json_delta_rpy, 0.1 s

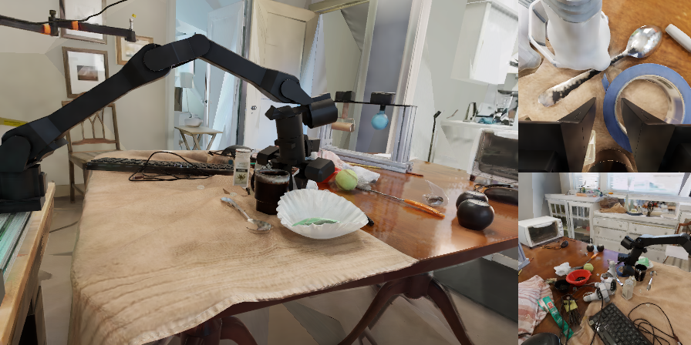R 546 -81 39, 32 14 -94, 33 -94 -3, 29. Camera 124 -673 241, 46 86 -23, 89 -46 8

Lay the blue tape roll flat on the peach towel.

{"arm": {"position": {"x": -0.5, "y": -0.4, "z": -2.7}}}
